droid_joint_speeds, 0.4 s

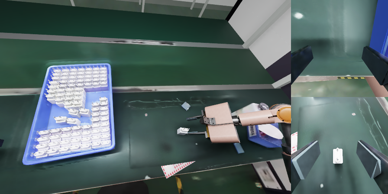R joints 124 -51 -102 -83 81 95 -63, 453 -343 91, 14 65 -75, 97 -22 -1, 57. L joints -115 -86 102 -111 -13 131 -19, 458 405 98, 3 -3 -100, 2 -100 3, 78. Camera 346 -63 572, 47 -17 -86, -13 -98 13

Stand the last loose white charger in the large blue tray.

[-0.03, 0.04, 0.03, 0.02, 0.03, 0.01, -0.05, 0.26, 0.00, 0.00, 0.00, 0.00, 0.00, 0.00, 0.00, 0.00]
